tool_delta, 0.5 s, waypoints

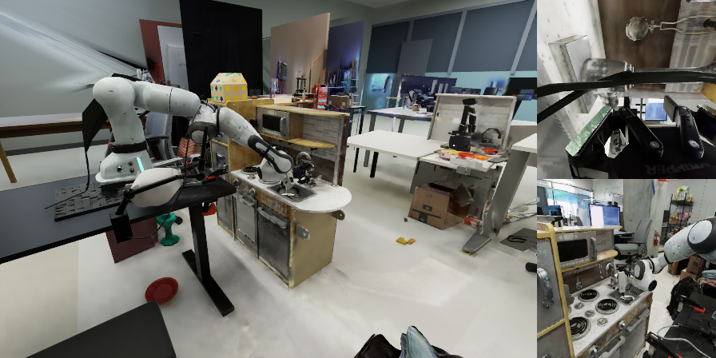R 264 493 1312, 90 13 41, 11 -99 6, 55. Camera 590, 0 38 93, 100 0 0

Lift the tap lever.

R501485493500500500499
